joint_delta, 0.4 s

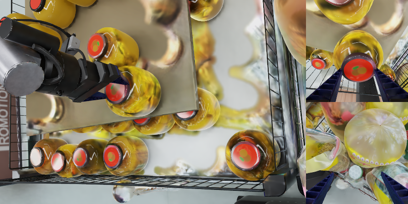R joints 78 -77 -81 -101 49 -70 35, 248 -508 1103, 49 28 -82, 51 -86 1, 103. L joints 76 152 83 -89 109 75 28, 406 229 981, -1 1 -100, 34 -94 -1, 69. Camera 272 -239 1547, 13 53 -84, -5 -84 -54

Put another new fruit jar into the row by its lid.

L493496506499506503501485
